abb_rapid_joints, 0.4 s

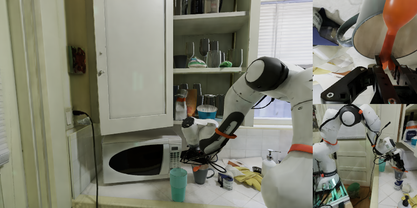R joints -55 32 37 -113 -82 138 109, 612 -296 116, 21 -56 -80, 94 35 0, 19. Camera -71 447 573, 85 -52 -11, -52 -85 -1
MoveAbsJ [-54.5,31.5,37.0,-113.3,-82.5,138.0,109.3], vmax, fine, tool0;
g_MoveTo 19.0;

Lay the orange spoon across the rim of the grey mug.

MoveAbsJ [-54.1,31.5,36.7,-113.2,-82.5,138.0,109.3], vmax, fine, tool0;
g_MoveTo 3.3;
